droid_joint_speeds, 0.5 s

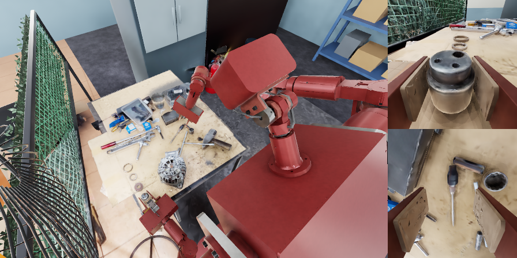R joints 11 93 39 -51 37 82 106, 564 -96 95, 26 10 -96, -88 -39 -28, 41. L joints 65 92 107 78 -58 31 -125, 355 262 30, 97 16 -18, 17 -99 0, 34. Camera 54 220 851, 46 -35 -81, -60 -80 0

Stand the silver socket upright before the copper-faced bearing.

[0.02, 0.25, 0.14, 0.70, -0.12, -0.35, -0.25, 0.61, -0.03, -0.02, 0.03, -0.06, 0.01, 0.04, -0.05, 1.00]
